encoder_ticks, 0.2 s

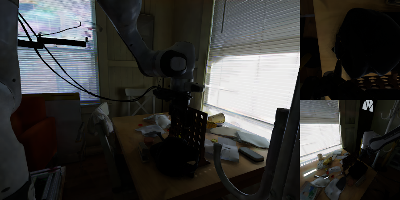R joints 5 9 4 -126 -2 134 16, 544 80 178, 0 0 -100, 9 100 0, 88. Camera 188 -392 430, 41 89 -21, 91 -42 2
2104,2152,2088,618,2025,3577,2230,88

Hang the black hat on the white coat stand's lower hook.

2104,2179,2086,605,2021,3617,2254,80
